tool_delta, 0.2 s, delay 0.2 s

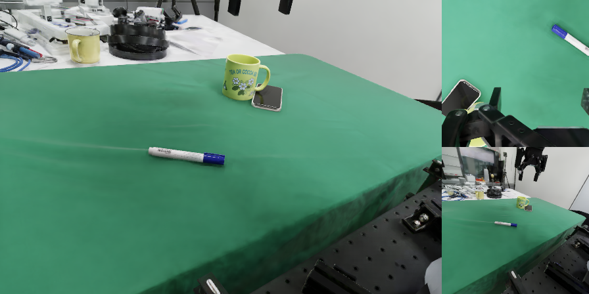R 67 71 496, 1 100 10, -87 6 -48, 84. Camera 315, 7 53 84, 99 -12 0

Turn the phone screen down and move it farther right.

R433406590508488552500
